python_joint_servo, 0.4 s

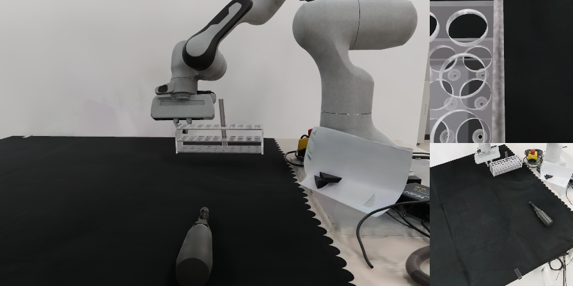R joints 86 -45 -124 -130 -31 138 -56, 420 -233 95, 0 37 -93, 100 -6 -3, 5. Camera 255 797 272, 6 -98 -21, -100 -6 0
arm.servo_j([1.500, -0.785, -2.166, -2.271, -0.545, 2.411, -0.986])
arm.gripper.move(0.005)

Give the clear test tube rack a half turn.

arm.servo_j([1.616, -0.859, -2.150, -2.214, -0.645, 2.287, -1.210])
arm.gripper.move(0.000)
